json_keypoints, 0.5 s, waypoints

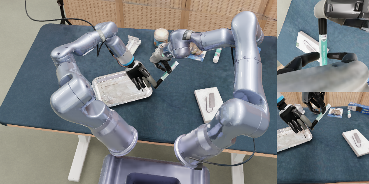R 400 -2 179, -9 -49 -87, 67 62 -42, 14, tips 16 98 103, 5 114 138, -6 84 88, -24 75 84, -40 78 72. L 340 41 150, -58 -81 -8, 34 -15 -93, 17, tips -17 95 111, -5 114 140, 6 79 94, 21 77 75, 36 81 62. Camera -469 -31 1137, 61 11 -78, 17 -99 0
{"right": {"points": [411.7, 56.2, 283.6, 389.0, -12.5, 186.4, 411.6, 8.4, 172.2], "thumb": [16.1, 98.5, 102.7], "index": [4.9, 114.2, 138.5], "middle": [-5.5, 83.7, 88.4], "ring": [-24.3, 74.9, 83.6], "little": [-40.0, 77.6, 71.8]}, "left": {"points": [409.6, 138.3, 159.7, 346.7, 37.8, 133.2, 334.1, 43.4, 167.7], "thumb": [-17.1, 95.4, 110.7], "index": [-5.2, 113.6, 140.2], "middle": [5.7, 78.9, 93.8], "ring": [21.2, 76.7, 75.4], "little": [35.6, 81.2, 61.8]}}

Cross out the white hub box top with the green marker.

{"right": {"points": [405.7, 60.4, 281.7, 387.5, -3.7, 181.4, 400.6, 8.8, 173.0], "thumb": [16.1, 98.4, 103.1], "index": [4.9, 113.4, 138.2]}, "left": {"points": [411.4, 136.0, 161.7, 353.5, 33.0, 124.2, 331.8, 43.2, 182.5], "thumb": [-16.7, 91.7, 118.4], "index": [-5.7, 122.0, 142.8]}}
